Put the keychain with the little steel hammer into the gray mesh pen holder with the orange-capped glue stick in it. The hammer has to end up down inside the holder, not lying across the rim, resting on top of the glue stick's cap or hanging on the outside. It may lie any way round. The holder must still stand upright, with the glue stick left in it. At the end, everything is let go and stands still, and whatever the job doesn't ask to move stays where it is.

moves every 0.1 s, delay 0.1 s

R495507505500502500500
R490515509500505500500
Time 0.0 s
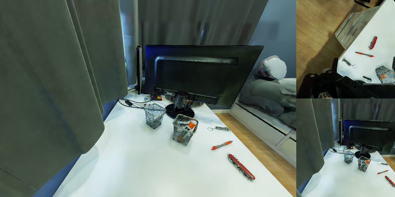C529 R653491318488598483421480442088e672413211

R484529516500514502500
R478540521500523503500
R478546521499533505500
R480547520499539506500
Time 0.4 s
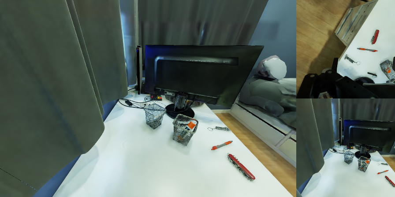C529 R648500323483597485412478457088e671413215

R484546517498543507500
R488543515497544507500
R491542514495545508500
R491541513494545509500
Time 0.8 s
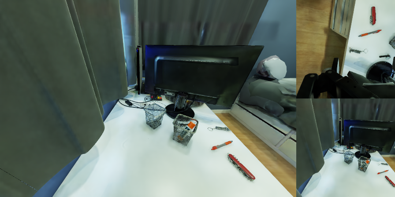C529 R643514328471595492404471498088e669413219

R491542513492545510500
R492543513491544511500
R493544513490544511500
R493544513488543512500
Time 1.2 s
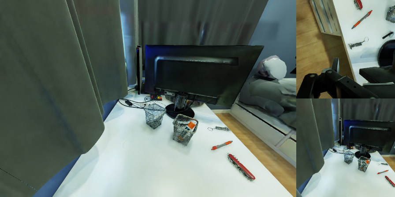C529 R639527331459591499417463541088e667414224

R493544513487543512500
R493544513486542513500
R494544513484541513500
R494545513483540514500
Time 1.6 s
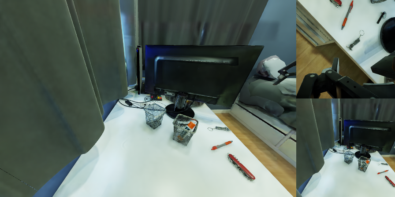C529 R636540334447585507448461576088e664416233

R493545514482539514500
R493545514481539515500
R492545514480538516500
R490545515479537517500
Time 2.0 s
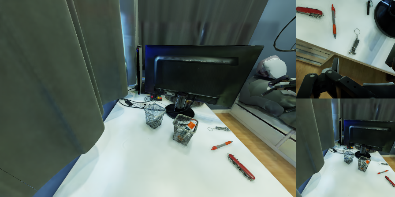C529 R633553336438577514487473595088e661421243

R487547516479534517500
R484549518479531517500
R481549518483523515500
R480549519488517512500
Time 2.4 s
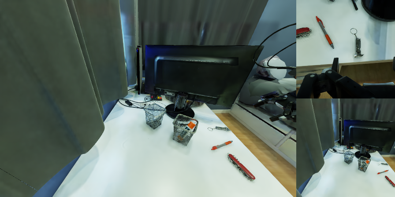C529 R629567338432571520521492597088e657428254

R482541517493510508500
R484532516496506505500
R489518514498503504500
R493506512500502503500
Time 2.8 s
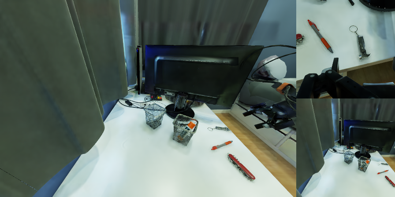C529 R625580340431569521529500596088e654435263

R497499510500502503500
R498496509500502503500
R498495507500502503500
R498496506500502503500
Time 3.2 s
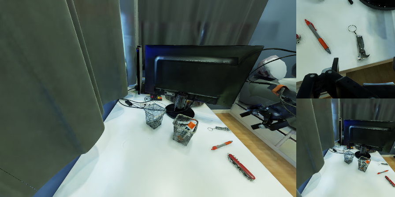C529 R625580342430569521529500596088e654437264

R499497505500502503500
R499498503
hold
hold
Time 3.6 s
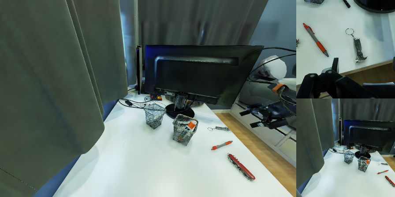C529 R625579343429567523531500595088e655437265

hold
hold
hold
hold
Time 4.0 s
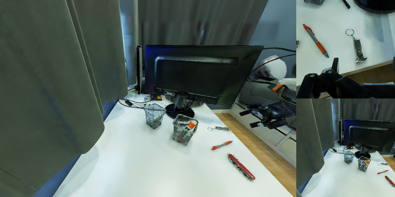C529 R624579343429567522531501595088e655437265

hold
R496506502500500499460
R492512504500500499460
R484522507500500499460
R478531509500500499464
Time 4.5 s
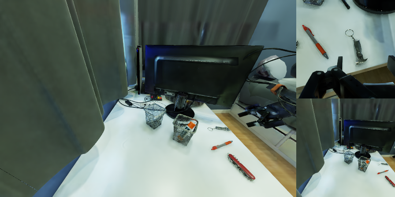C529 R622581344428566523531501595066e654439266

R483527507500500498473
R484529507501499497482
R486527508502499496491
R486525509502499496500
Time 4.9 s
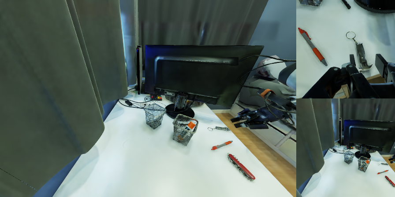C529 R616588346427565522532503595039e652444270

R490520507502499496500
R492518505502499496500
R494516505502499496500
R495515504502499496500
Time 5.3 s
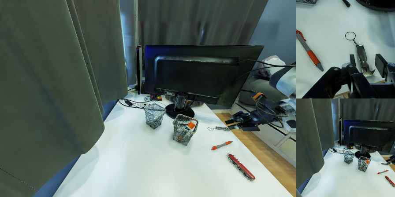C529 R613592347428565522532504595039e650449273

R495514504502499496500
R495513503503499496500
R496512502503499496500
R496512502502499496500
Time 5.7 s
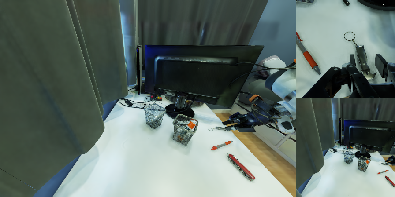C529 R611595348428565523533503594039e649451275

R497512501502498496500
R499509501502498496500
R500507501502499496500
R501505501502499496500
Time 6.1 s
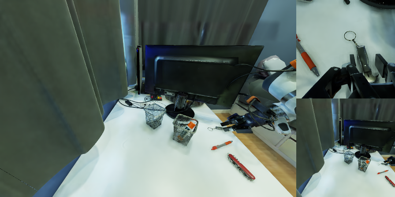C529 R610597349427565523532503595039e648453275

R501504500502499496500
R501504500502499496500
R501504499502499496500
R501503499502499497500
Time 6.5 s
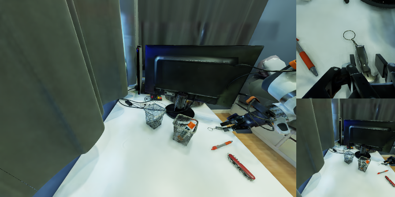C529 R610598349428566523532502595039e648453275

R500502499
hold
R502500500
R502500500
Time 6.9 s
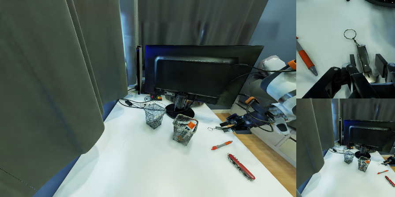C529 R609598349429567523532500595039e647453275

R502499500
R502499500
hold
hold
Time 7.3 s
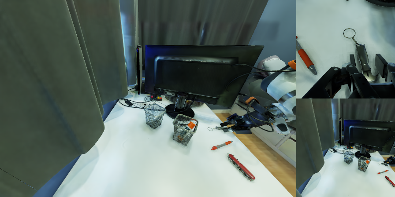C529 R610598349430567524532500595039e647453275

hold
hold
hold
R499499499500500500461
R499499499500500500461
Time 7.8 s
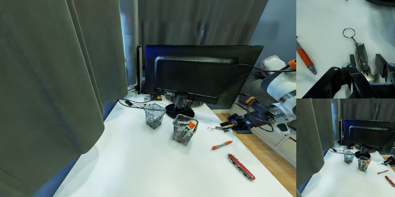C529 R610598349430567524532500595036e647453275

R499499499500500500464
R499499499500500500473
R499499499500500500482
R500499499500500500484
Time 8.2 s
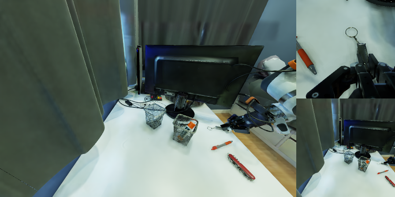C529 R610598349430567524532500595016e647453275

R500499499500500500484
R500499499500500500484
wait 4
R496492498
R492484497
R482466495498500498490
R475449493497500495490
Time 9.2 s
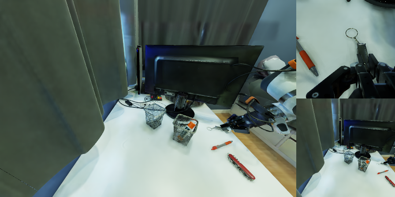C529 R608596348429567523531500595016e646450273

R467435490492500487490
R461427486489500480490
R459428484487500476490
R468445487491501480490
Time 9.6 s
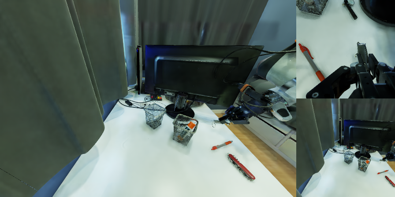C529 R597579346440579515529504595016e641440263

R473453487491502480490
R488471491493503485490
R485471492491503482490
R488477496493503485490
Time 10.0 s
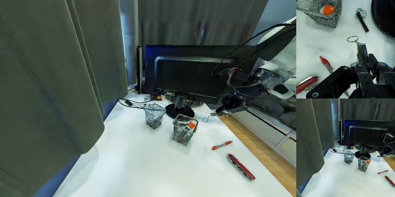C529 R588567342455589508530507595016e636433251

R473467493491502480490
R457462491489502477490
R444457490488502472490
R435462491489503471490
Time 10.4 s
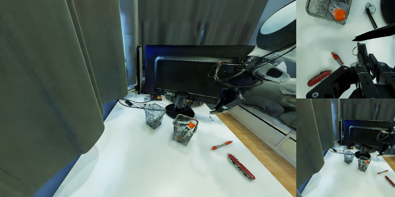C529 R578557336475597496531511594016e631432246

R432472495490503471490
R440493502494503476490
R447511508497502481490
R463524514500502487490
